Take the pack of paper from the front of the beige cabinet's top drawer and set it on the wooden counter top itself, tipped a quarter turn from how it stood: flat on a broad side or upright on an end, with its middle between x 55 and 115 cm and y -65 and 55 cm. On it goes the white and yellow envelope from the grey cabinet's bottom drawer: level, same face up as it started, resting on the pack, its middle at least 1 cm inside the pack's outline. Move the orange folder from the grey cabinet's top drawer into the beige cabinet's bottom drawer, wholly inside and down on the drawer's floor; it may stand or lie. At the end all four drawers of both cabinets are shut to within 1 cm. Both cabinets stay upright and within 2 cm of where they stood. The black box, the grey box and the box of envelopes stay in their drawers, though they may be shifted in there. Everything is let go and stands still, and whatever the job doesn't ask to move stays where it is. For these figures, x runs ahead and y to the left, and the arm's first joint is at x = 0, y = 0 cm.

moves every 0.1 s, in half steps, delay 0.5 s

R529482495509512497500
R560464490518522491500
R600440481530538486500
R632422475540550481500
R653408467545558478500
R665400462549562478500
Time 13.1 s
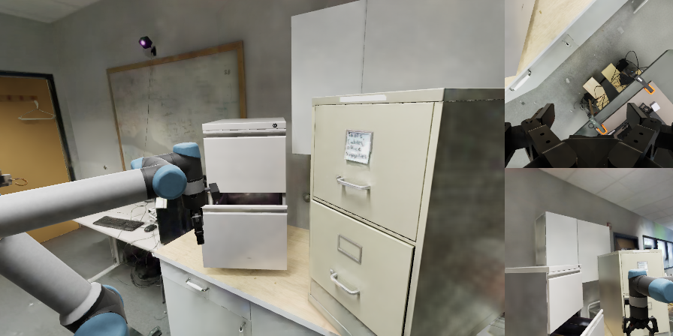C514 R448605438505600503527501404085

R671396458552564476500
R674394454552566476500
R675392453553566477500
R675392451553564477500
R676392449553564477500
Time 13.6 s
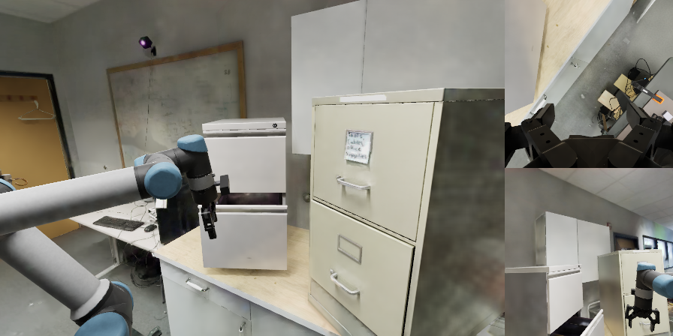C514 R466595435515597518505517402085

R674392446553562477500
R675392444553562477500
R674392442555560478500
R672392439555560480500
R671392437555558480500
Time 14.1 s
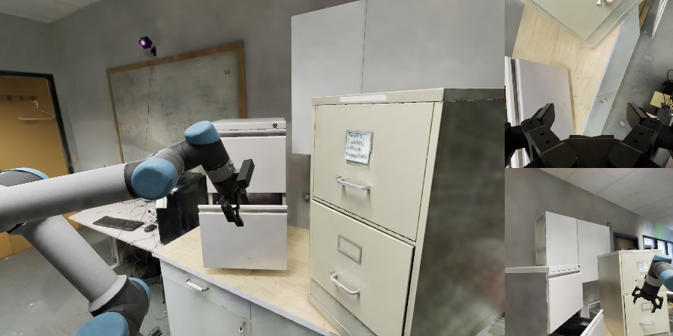C514 R489581430533588534479542411085

R666394433555556480500
R662396434555556480500
R643410440550548482500
R624422447543542484500
R587446463531528489500
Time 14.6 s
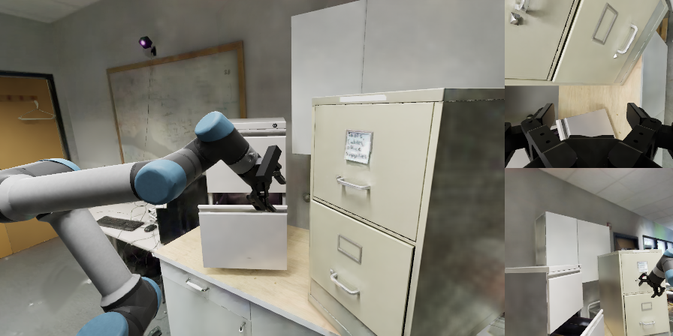C514 R518563421557570542460569440085

R557466474519518493500
R530482484511510497500
R515492492506506500500
R508498496
R505500497
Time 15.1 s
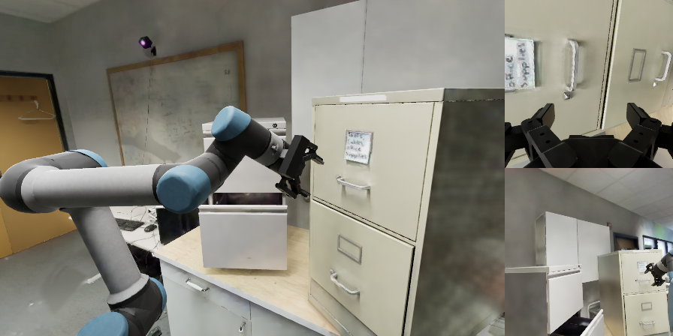C514 R539548412574553541456585471085

R503502497
hold
hold
hold
hold
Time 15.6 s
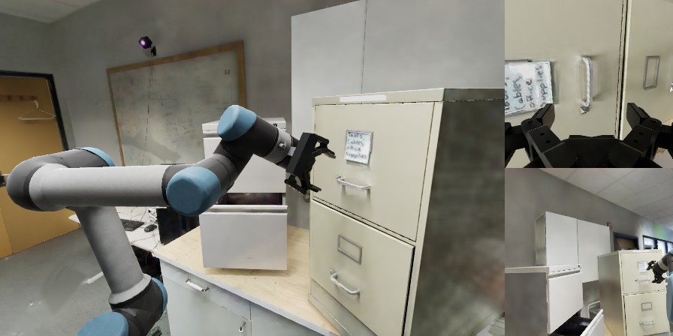C514 R543546411577550540456587477085

hold
R526518510498500499460
R555534518498500499460
R574544525500500500460
R585548531
R578544531500500500460
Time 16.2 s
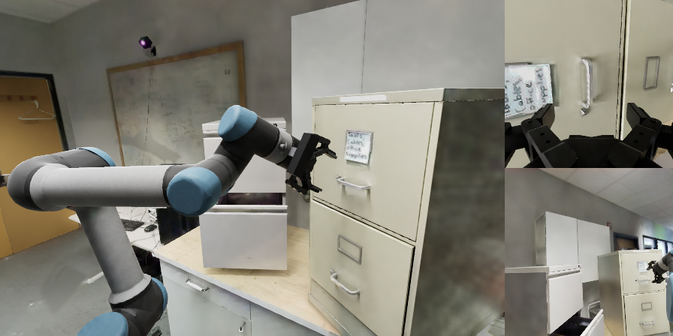C514 R543546410577550540455587477085

R568538530500500500466
R552530527500500500471
R539522523501500498472
R524514516501500498464
R515508511501500498472
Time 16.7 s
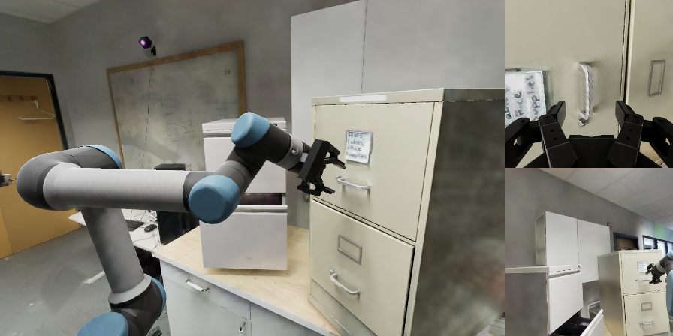C514 R552552413577550540455586477046

R508504509500500500481
R503502505500500500483
R501502504500500500489
R497502503500500500489
R497502503500498500489
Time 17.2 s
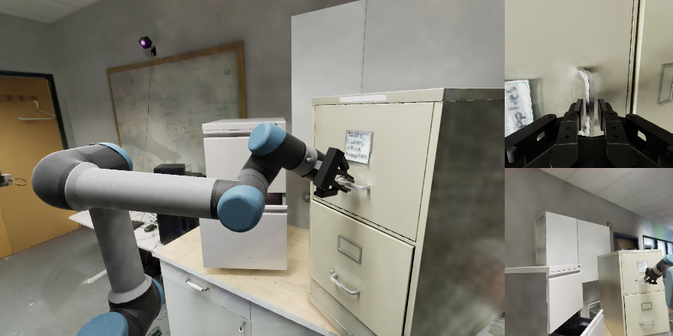C514 R559556416577550539455587477017

R497502503
R497502503
R499502504
R499502504
R495502503
R493502502
R482502496
R469502490
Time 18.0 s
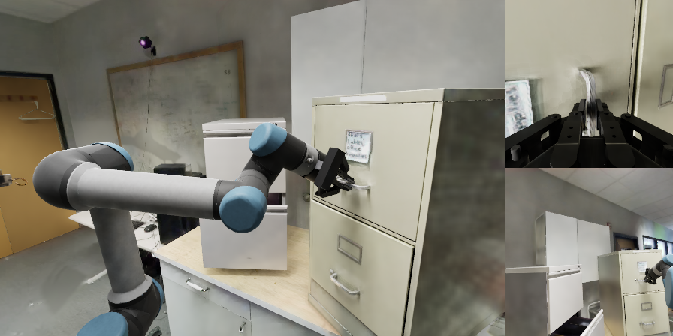C514 R559555416577550540456587477012

R450502480
R434502471
R412502460
R394502450
R376502442
R362502433
R351502428
R345502426
R343502425
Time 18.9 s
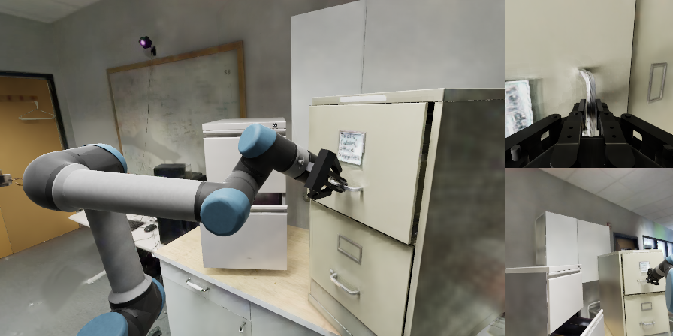C514 R552555412577550540456587477012

R343502425
R354502431
R365502436
R390502448
R410502459
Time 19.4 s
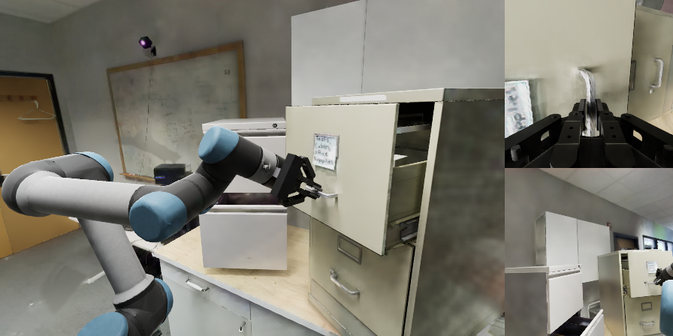C514 R532555402577550540456587477012

R433502473
R452502480
R466502487
R475502492
R482502496500500500524
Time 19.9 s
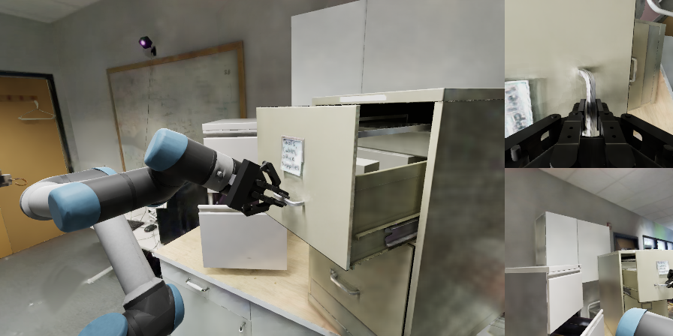C514 R509555390577550540456587476012

R488502498499500502524
R491502501499500502524
R495502503499500502524
R497502503500500500517
hold
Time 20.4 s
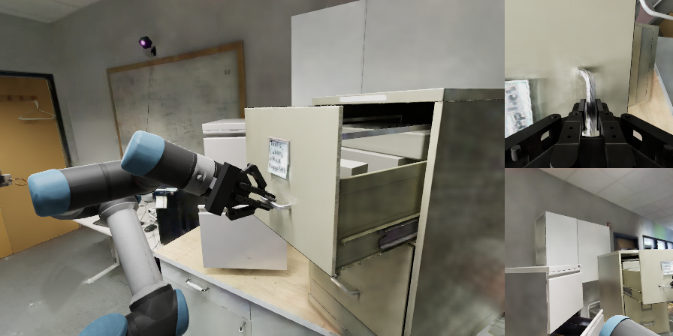C514 R504555387577550540456587477012

hold
hold
hold
hold
hold
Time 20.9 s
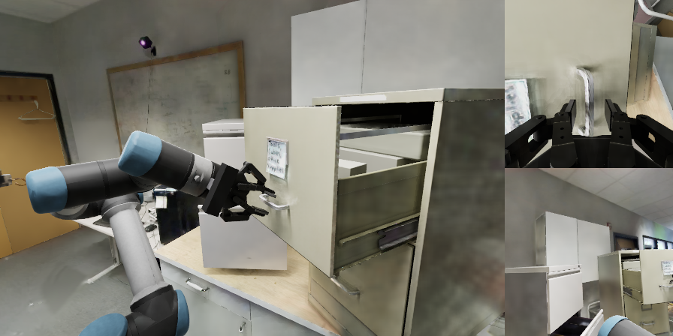C514 R503555387577550540456587477035

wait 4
R488492492
R477484486
R466462476499500504500
R459442470497498503500
R462396467491494508540
R467356464486492512540
R478324470478492516540
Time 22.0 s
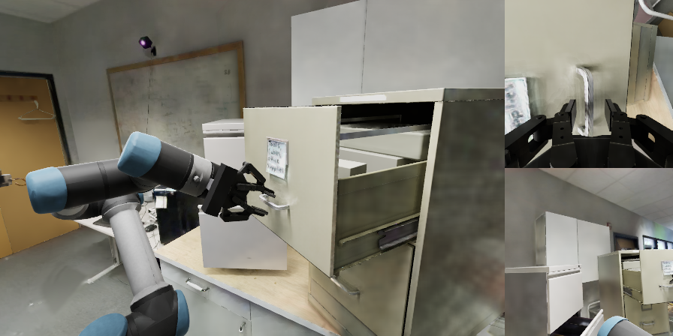C514 R502556387577550540456587477035

R486304477473492519540
R498294487469494519539
R508290496465494518525
R530294512463496518511
R547298523459496516510
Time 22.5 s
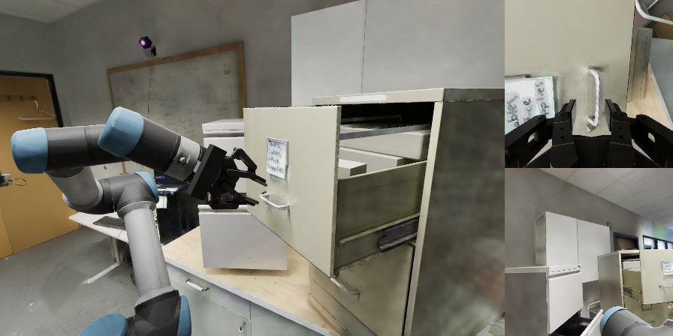C514 R497545382575553540454585474041

R578318544457498516500
R605334560453500516500
R634380580451502516500
R654422597450504518500
R659486607450506520500
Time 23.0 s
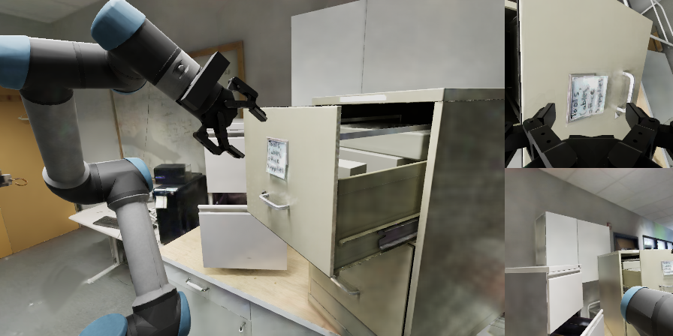C514 R497515381567566533447574459084

R655538612450508524500
R632592605450512532500
R610632596450514539500
R565660573451516548500
R529676555454516553500
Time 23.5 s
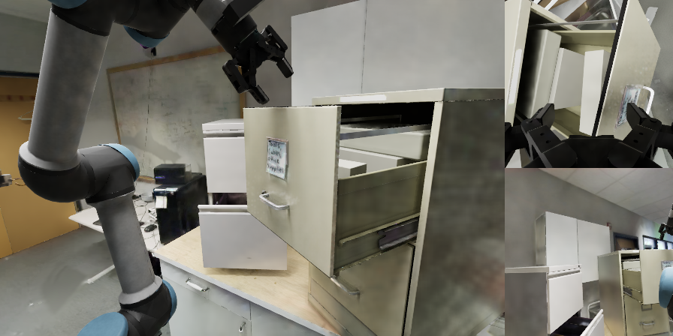C514 R515493390558580513439554442085

R495664534461516551500
R477648520466514548500
R476606509476510534500
R480568504484506524500
R489538503491504514500
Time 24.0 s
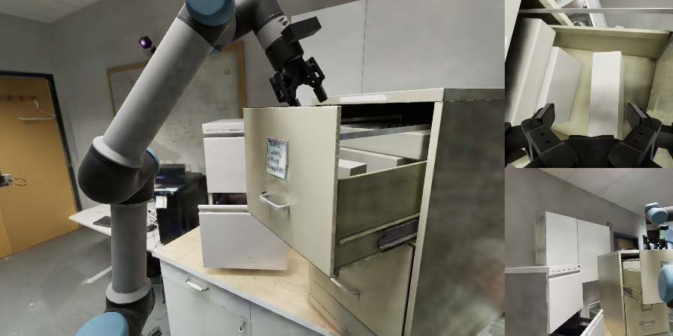C514 R532507402544590491428529437085

R493520502496502507500
R497510503
R499506504
R499504502
hold
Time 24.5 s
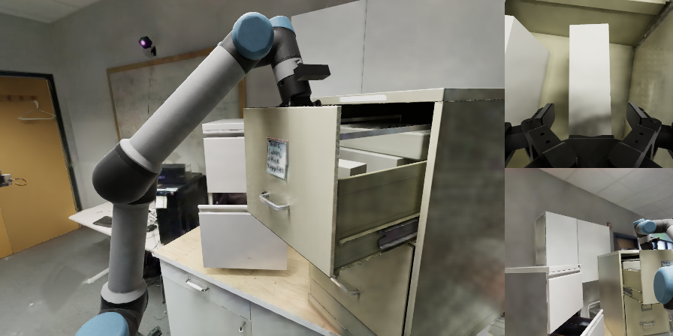C514 R530527405522594474420502440085

hold
hold
hold
hold
R506520502503498503500
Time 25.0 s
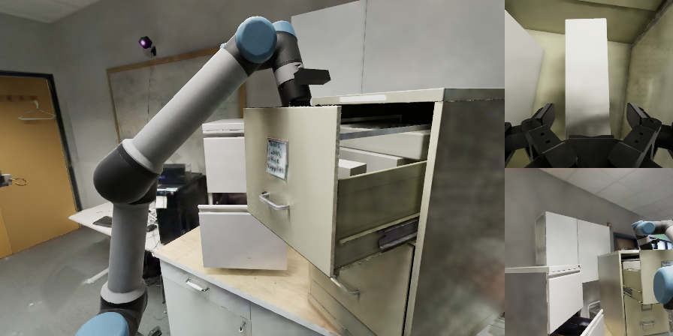C514 R529528405521594473420500440085

R510540501505498504500
R512554502508498507500
R509560499510498507500
R505560497510500507500
R503560497511500506500
R501560496511500506500
R499560496513500506500
R499556496511500506487
R499552496511500506487
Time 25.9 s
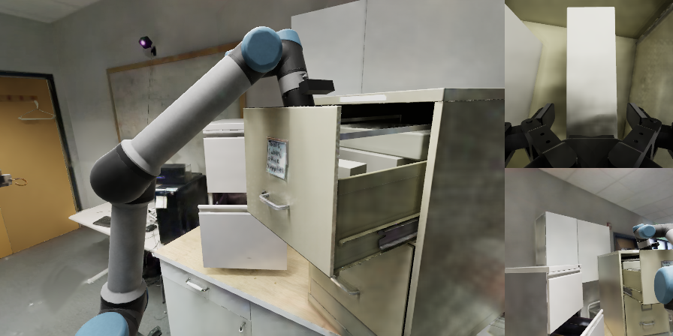C514 R531536406517595476421499439085

R499536496507500504460
R499522496506500502460
R499512497504502501460
R499504497502502501460
R499502497502502501460
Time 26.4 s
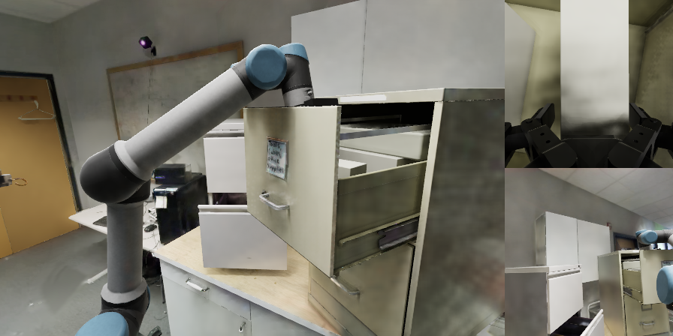C514 R531545406514597481421499439085

R500502500500500500460
R500502500500500500460
R500502500500500500460
hold
hold
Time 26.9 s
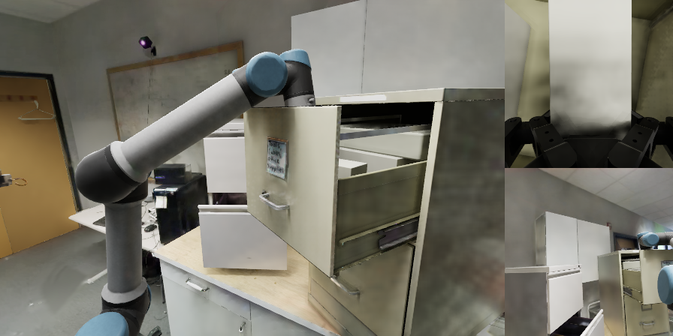C514 R531548406513598483421500439059

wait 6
R501476498
R501450498
R514408502505504491490
R528372505510508480460
R535334509518516462460
R538308512525522447460
R522290505531526436460
R504278499535526429490
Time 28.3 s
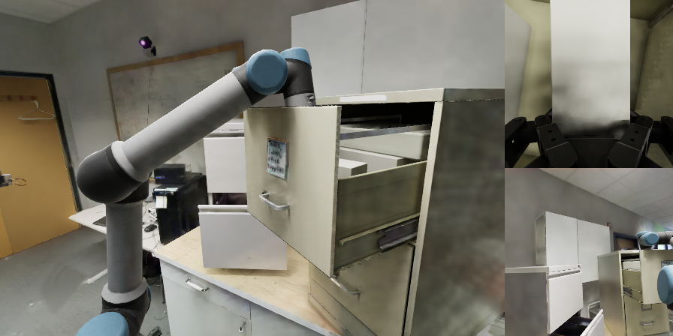C514 R531545406512598483421499439056

R480272490538526426490
R457270482541524425490
R431274493543522430490
R408278504545518432490
R383304538543512442490
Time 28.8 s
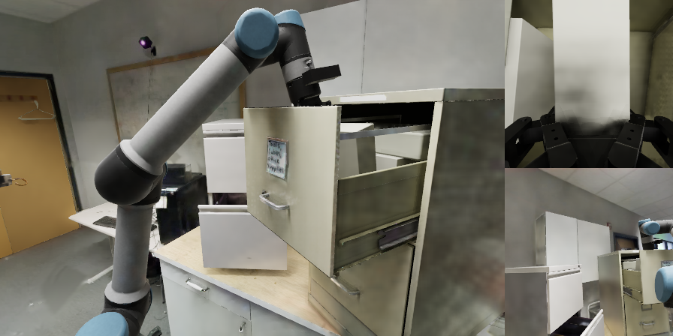C514 R536521407531595492418523448056

R364330570542508453490
R350364601541502463490
R341394624540496473490
R336422639538492480490
R333442649538490487490
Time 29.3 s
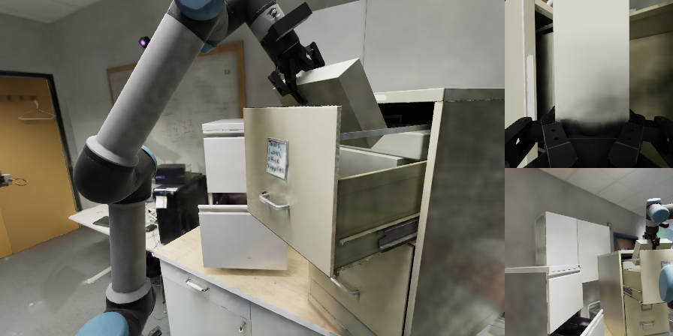C514 R531494407559581504425556464056

R332462652537488491490
R331476654535488494490
R330494652536486499490
R331510650535486501490
R333532644534486505490
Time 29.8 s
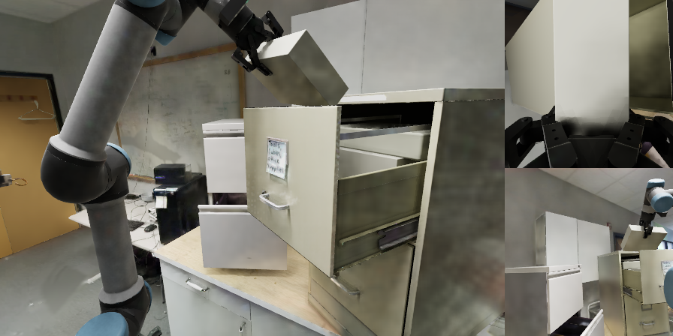C514 R511476422571568519436573478056

R334552638535488509490
R342574628534490511490
R346592621533490515490
R351606612532492517490
R355618607532492517490
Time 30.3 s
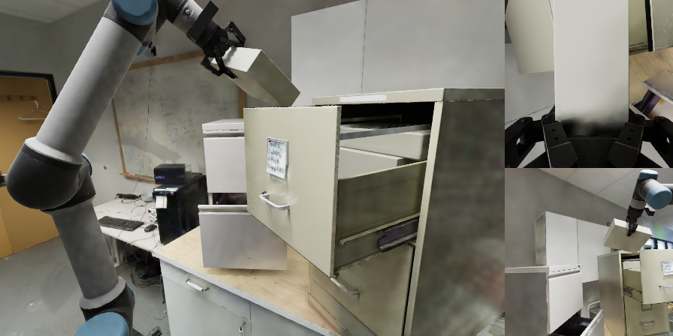C514 R487475445570563535437577487056

R359626602532492519490
R364632597532492519490
R367636594531494520490
R370640593531494520490
R372642592531494520490
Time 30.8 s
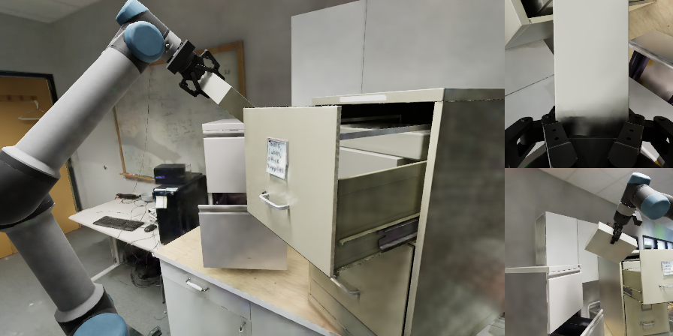C514 R465489466562562548432573496055

R376642593531494522490
R378644593531496522490
R382644593531496522490
R388646597531496522490
R391648600531498522490
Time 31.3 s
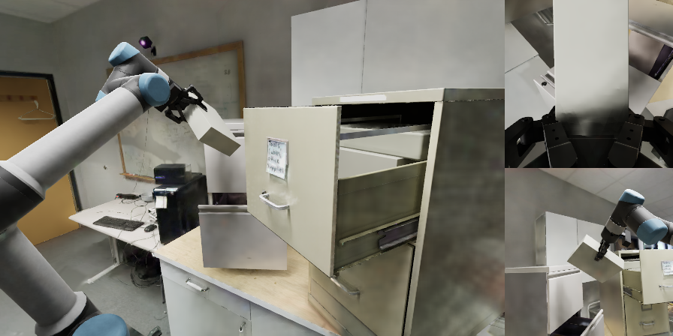C514 R445511482553560559424565503055

R398648604530498524490
R403650608530498524490
R408650611530500524490
R414650613530500524490
R419652617530500524490
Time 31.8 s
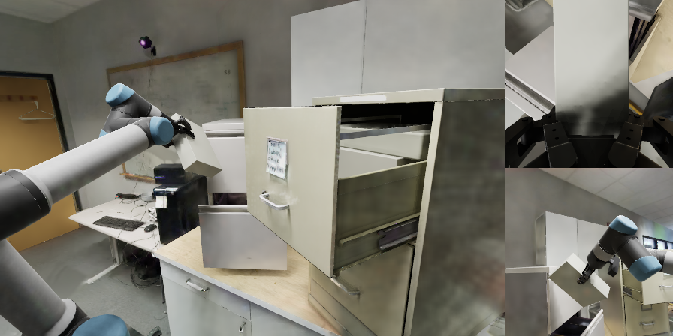C514 R426537498544557569416553509055

R425652619530500524490
R430654621530502524490
R434654622530502524490
R440654624531502522490
R444656625531502522490
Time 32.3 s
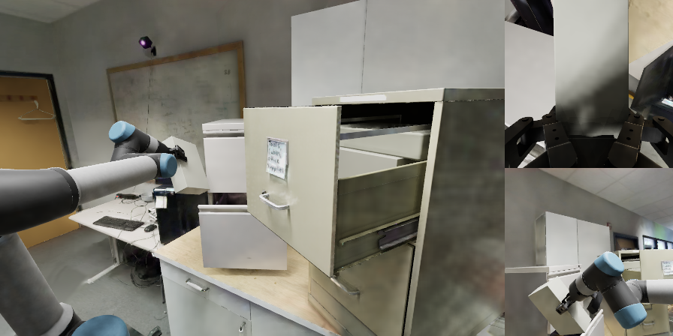C514 R413562516536553577410540515055

R450656625531502520490
R452658623531502520490
R457660623531504520490
R459658623533504521490
R462660620533504521490
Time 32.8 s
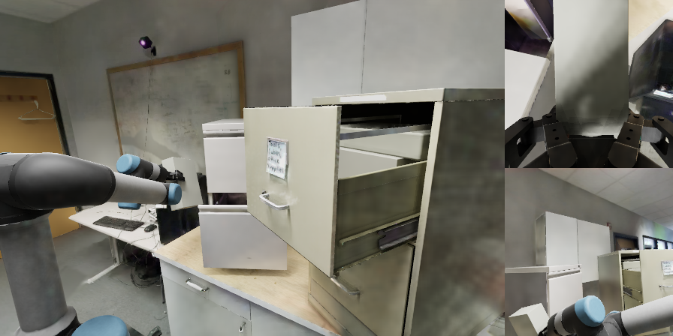C514 R403588534531546583406526520055

R463662616534502519490
R469662605531502516490
R472660594529502515490
R480640569522502511490
R485620548517502507490
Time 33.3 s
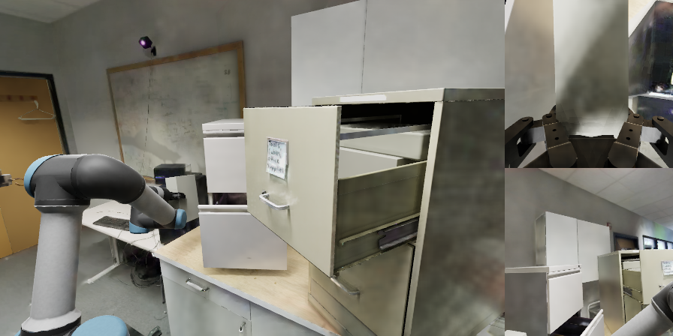C514 R396612551528539588404514524055

R490594524513500504490
R493572508510500503490
R492552491508500501490
R492538479506500500490
R500500500500500500490
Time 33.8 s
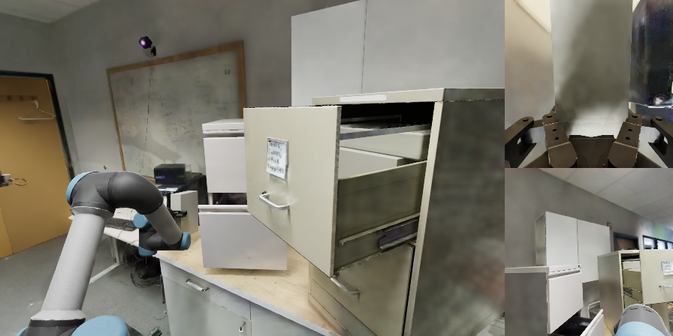C514 R392641566526530592404502526054

R500500500
R501496504
R501494503
R502492501
R503492499
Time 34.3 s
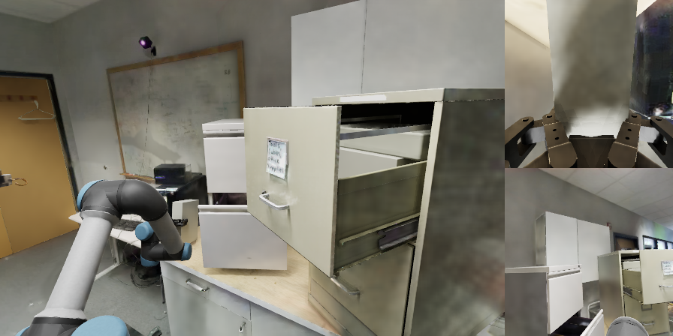C514 R391649567526527593404501527054

R503492499
R502492501
R502492501
R502492501
R502492501
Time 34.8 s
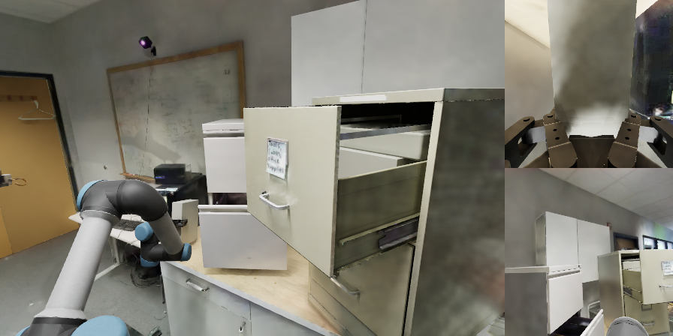C514 R391649566526527593404501527053

R502492501
R502492501
R502492501
R502492501
R502492501
R500494500
R500494500
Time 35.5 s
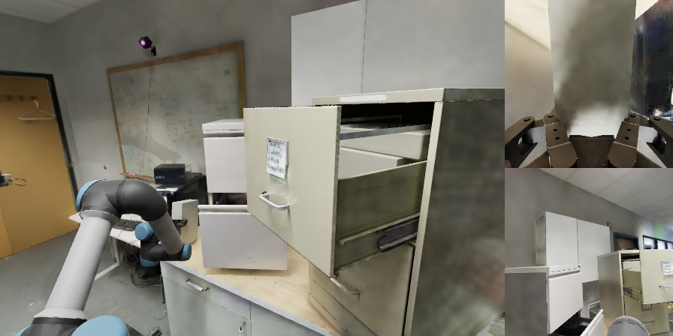C514 R391648566526528592404501527054

R500496500
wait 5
R497504495504500499490
R497508491507500498490
R493514481514500496490
R491524474518500495490
R489530469521500492490
R486536464523500493490
R486538464523500493490
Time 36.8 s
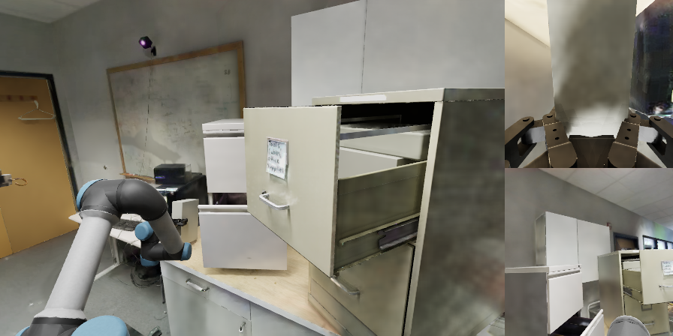C514 R391647566526527593404501527054

R486540464523500493490
R489538469521500494490
R489534474518498495490
R491528482514498496490
R492524487509498497490
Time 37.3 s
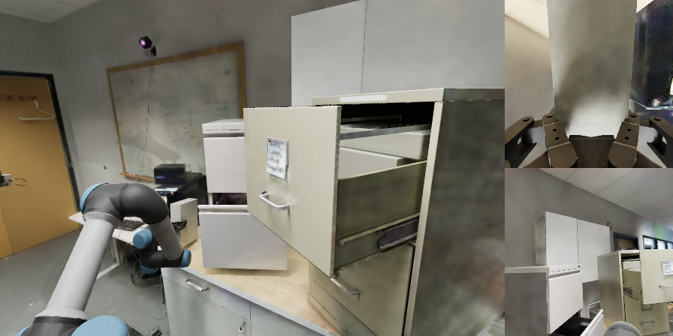C514 R391649563527516595404501527054

R492520491507498498490
R493516496
R494514498
R494512500
R494510500
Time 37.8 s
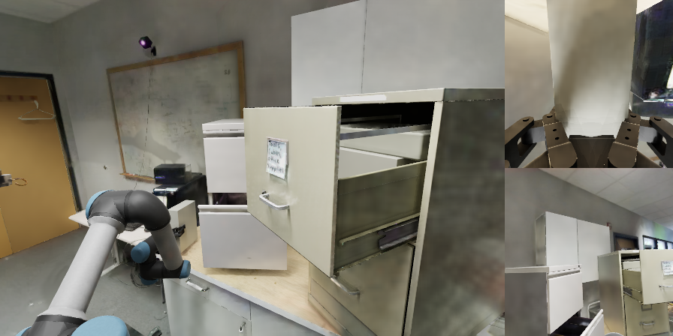C514 R390653558527504596404501527054

R494510500
R496508501
R496508501
R497504501
R497504501
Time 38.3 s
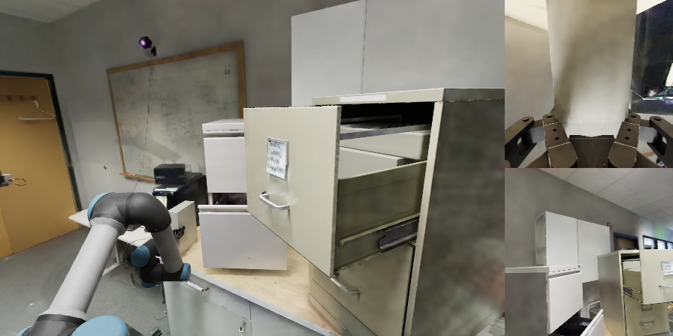C514 R389653557527502596404500527054

R499504502
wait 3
R500506500
R500510500
R501510498498502499531
R501512498498502499531
R501510496498502499531
R501508496498500499531
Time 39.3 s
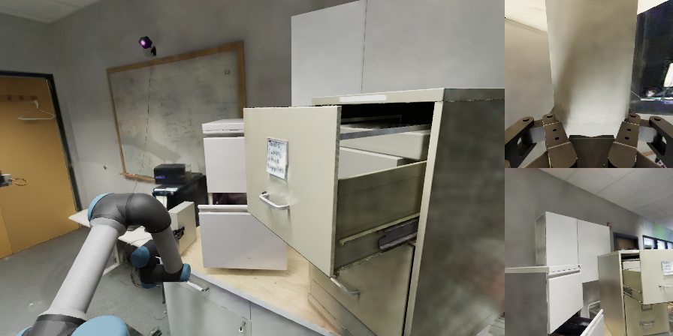C514 R389654557526502596404500526054

R496502480486500504528
R491498463475500507514
R487492443461502511500
R483488429451502514500
R482484419447502515500
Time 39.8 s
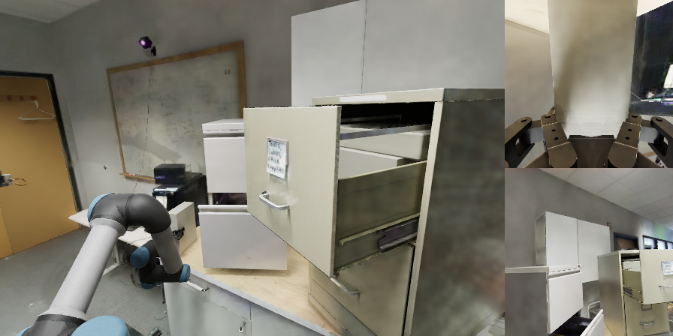C514 R388655557527502596404501527071

R482480410443502515500
R509462385441504508460
R537446365439506502460
R567428347442506492460
R591418338444506484490
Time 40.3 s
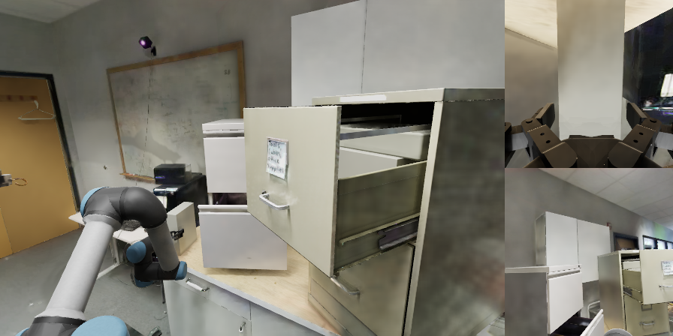C514 R386654551526519595404501527085

R609412335448506477460
R620410334453506475460
R625408336457506472460
R630408336459506470460
R631408338461506471464
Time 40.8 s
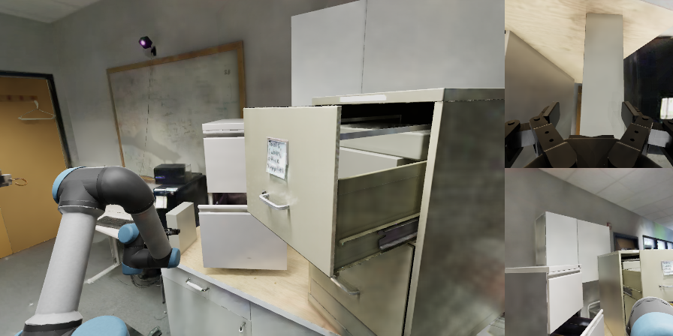C514 R389648536527545585404506527067

R631408338462504469477
R631408338464504470490
R631408338464504470495
R631408338464504470500
R631410338464506470500
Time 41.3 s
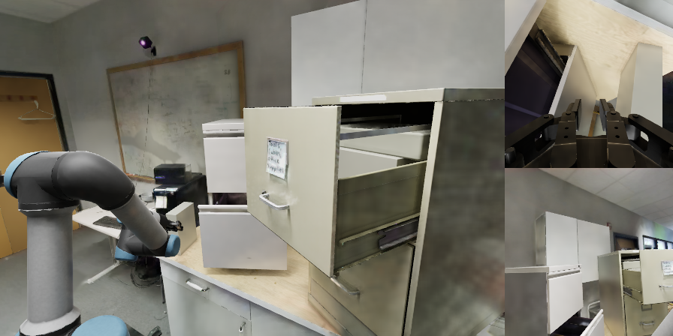C514 R408633511537561570407527526010

R629410337464506470500
R627410337464506470499
R627408337464506470499
R625408338464506470499
R623406338464506470499
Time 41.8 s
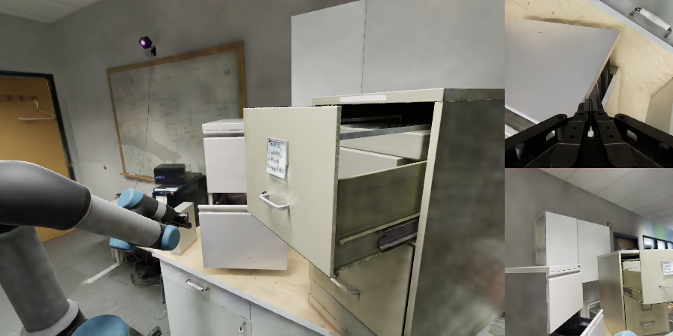C514 R427618488548566558413546520002

R623404338464506470499
R620402339464506470499
R620400339464506468499
R618398338464506468499
R618396338464506468499
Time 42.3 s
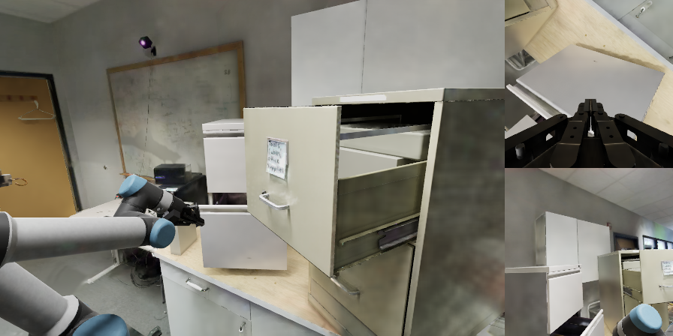C514 R447604465560566544423562512002

R617396338465508466499
R614396339467508466499
R604406357471506466499
R597418373477504467499
R580440414483502476499
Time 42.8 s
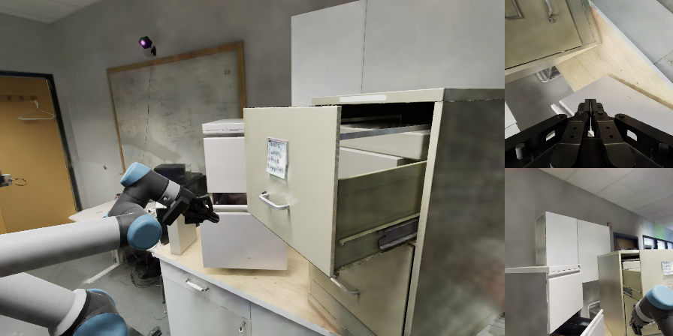C514 R465589441572563530434575501002

R567460448489502482499
R552476476493502489499
R544486495495502494499
R537492503
R533496508
